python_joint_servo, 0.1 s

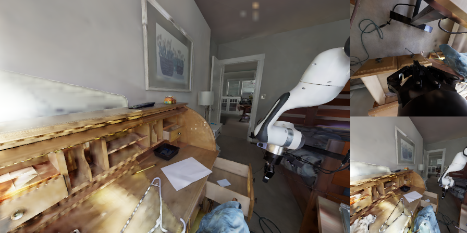R joints 1 9 -25 -155 47 155 -83, 334 -147 196, 6 24 -97, -27 94 21, 1. Camera 253 605 688, 74 -64 -21, -65 -76 0
arm.servo_j([0.019, 0.162, -0.444, -2.714, 0.819, 2.704, -1.447])
arm.gripper.move(0.001)

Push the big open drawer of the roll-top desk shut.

arm.servo_j([-0.080, 0.434, -0.310, -2.569, 1.117, 2.756, -1.732])
arm.gripper.move(0.000)
